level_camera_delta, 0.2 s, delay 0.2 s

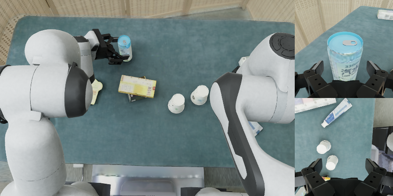R 269 773 266, -1 100 1, -5 0 -100, 85. L -99 1010 581, 78 50 37, 43 0 -90, 85. Camera 1100, 1 94 33, 100 -1 0

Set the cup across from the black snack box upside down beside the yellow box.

L445425468499500500501
